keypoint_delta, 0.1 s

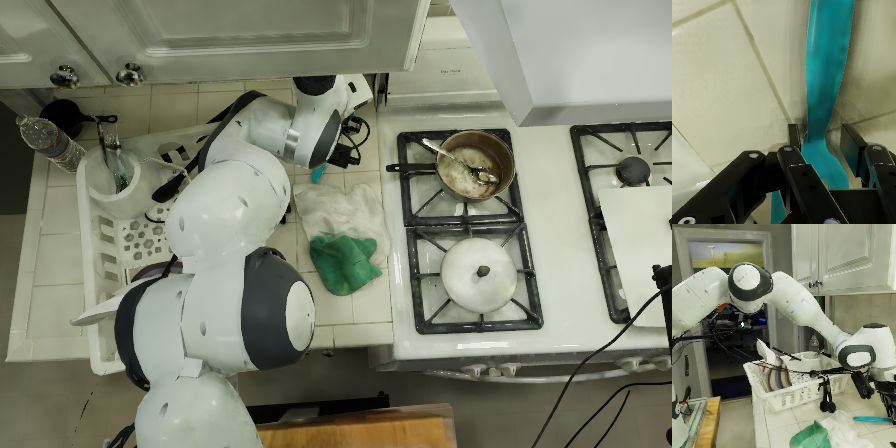R -6 956 504, 8 97 24, -95 0 32, 36. Camera 975, 0 96 28, 100 0 0

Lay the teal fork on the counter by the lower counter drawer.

R500499498494500501503500499
